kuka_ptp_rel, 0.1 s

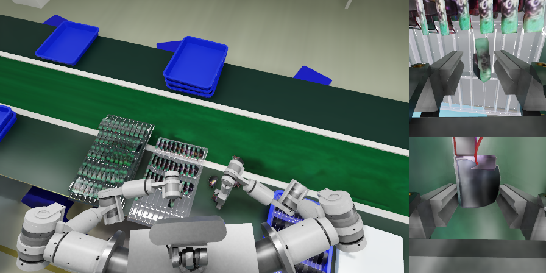R joints 125 -90 -124 -88 26 108 1, 258 -142 43, 1 1 -100, 84 -54 0, 46. L joints 49 98 -28 -86 -32 108 -71, 295 132 80, 4 12 -99, -30 -95 -12, 38. Camera -84 -30 1399, 49 -2 -87, -5 -100 0

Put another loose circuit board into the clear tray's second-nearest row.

R: PTP_REL {A1 -0.04, A2 -0.08, A3 0.06, A4 -0.01, A5 -0.05, A6 0.04, A7 0.16}
R: GRIP(40.2)
L: PTP_REL {A1 0.11, A2 0.04, A3 -0.76, A4 0.08, A5 -0.57, A6 -0.76, A7 0.10}
L: GRIP(39.4)
